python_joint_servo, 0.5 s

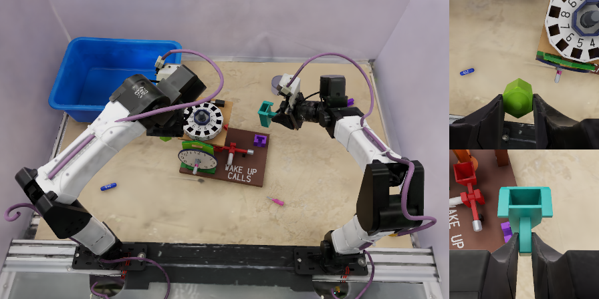R joints 6 90 63 -15 -48 -40, 385 -153 168, 40 79 -47, 91 -42 7, 12. L joints -45 91 106 -85 -29 -40, 260 141 283, 55 14 -82, 6 -99 -13, 30. Camera -158 -1 963, 47 0 -88, 2 -100 2
right.servo_j([0.106, 1.577, 1.093, -0.267, -0.836, -0.701])
right.gripper.move(0.012)
left.servo_j([-0.778, 1.580, 1.845, -1.483, -0.509, -0.701])
left.gripper.move(0.030)

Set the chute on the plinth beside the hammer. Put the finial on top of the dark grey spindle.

right.servo_j([0.180, 1.591, 0.914, 0.084, -1.082, -0.572])
right.gripper.move(0.000)
left.servo_j([-0.760, 1.823, 2.214, -1.526, -0.470, -0.720])
left.gripper.move(0.016)
